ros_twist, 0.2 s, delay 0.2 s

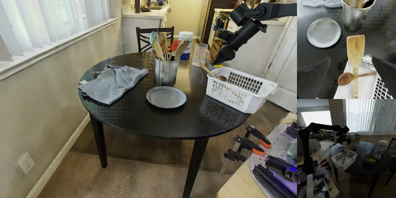R 448 -40 207, 51 21 -83, 41 -91 3, 86. Camera 80 663 461, 64 -52 -56, -62 -78 2

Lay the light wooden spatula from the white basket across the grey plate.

twist: {linear: {x: 0.007, y: -0.008, z: -0.019}, angular: {x: 0.03, y: -0.01, z: 0.03}}
gripper: {position: 0.086}
